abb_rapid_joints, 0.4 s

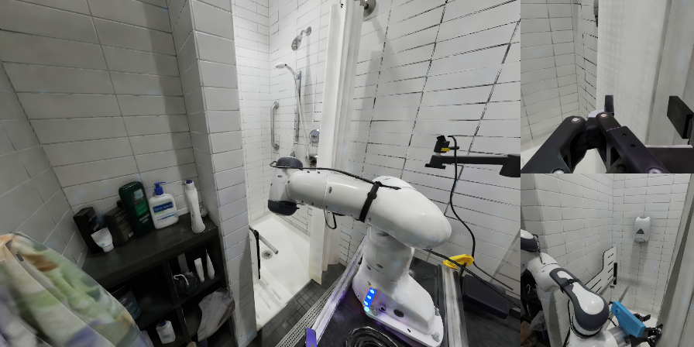R joints 26 83 -59 -140 -160 107 66, 382 -493 79, 75 -66 -11, -66 -75 -1, 55. Camera -9 530 575, 67 -67 -33, -71 -70 -4
MoveAbsJ [26.4,83.0,-59.5,-140.0,-159.5,106.7,66.2], vmax, fine, tool0;
g_MoveTo 55.3;

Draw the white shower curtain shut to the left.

MoveAbsJ [25.3,83.9,-60.4,-137.5,-162.3,108.5,66.4], vmax, fine, tool0;
g_MoveTo 55.1;
